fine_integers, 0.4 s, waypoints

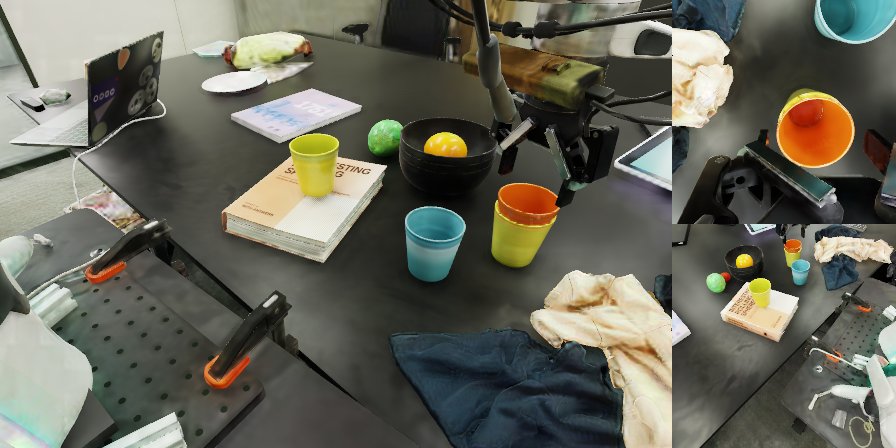R 557 -217 120, 0 -1 -100, 38 93 -1, 88. Camera 53 -320 401, 60 53 -59, 65 -76 -2
55676,-21733,12042,-6069,-30818,191,8824

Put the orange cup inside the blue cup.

56071,-21780,9157,-6025,-30818,-44,8880
